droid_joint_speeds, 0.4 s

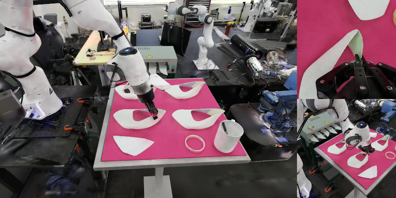R joints -2 26 -7 -133 24 176 127, 578 -120 69, 31 -5 -95, 34 -93 16, 6. Camera 531 -680 632, 2 78 -63, 100 -4 0

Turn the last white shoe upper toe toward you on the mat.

[0.00, 0.00, 0.00, 0.00, 0.01, 0.00, -0.01, 1.00]
